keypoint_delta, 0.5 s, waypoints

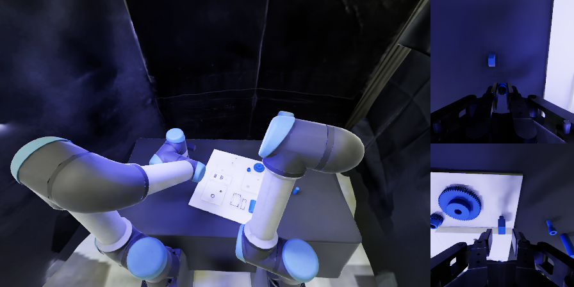R 286 868 572, -16 85 -50, 95 0 -30, 29. L -186 872 554, 0 100 0, 94 0 -34, 12. Camera 932, -2 76 65, 100 2 0

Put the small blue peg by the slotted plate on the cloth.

R500500500504500499496500501 L481514499489500506512500497
